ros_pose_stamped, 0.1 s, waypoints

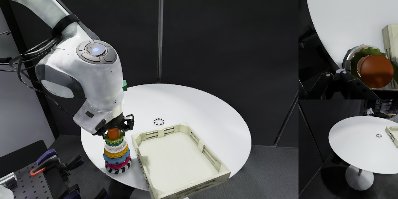R 384 -93 155, 19 32 -93, 86 -52 0, 65. Camera 185 -484 536, 60 63 -49, 72 -69 0
pose: {position: {x: 0.3836, y: -0.0932, z: 0.1553}, orientation: {x: -0.855, y: -0.481, z: -0.166, w: 0.094}}
gripper: {position: 0.0649}

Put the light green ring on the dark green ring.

pose: {position: {x: 0.3833, y: -0.0934, z: 0.1537}, orientation: {x: -0.853, y: -0.486, z: -0.163, w: 0.096}}
gripper: {position: 0.0421}
